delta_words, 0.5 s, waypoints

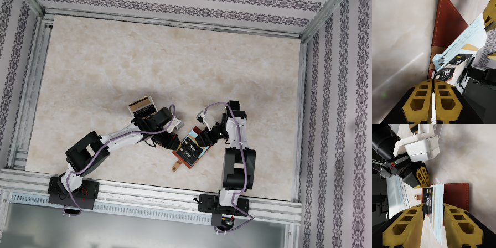R 47 1394 192, -73 67 -14, 49 66 57, 29. L -40 1435 164, 62 71 -34, 62 -70 -35, 0. Camera 1451, 0 98 18, 100 0 0

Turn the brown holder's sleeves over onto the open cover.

R right 22 down 19 away 10 tipnear 3 open 1 L left 5 down 5 near 1 tipleft 2
